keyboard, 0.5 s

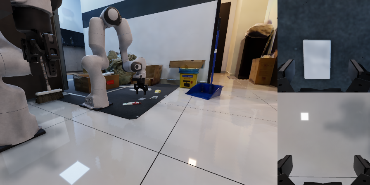R -271 31 353, 1 100 0, -87 0 49, 85. L 20 289 1140, 0 100 0, -85 0 53, 72. Camera 347, 0 24 97, 100 0 0

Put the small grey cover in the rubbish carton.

L> d6 f7 w2
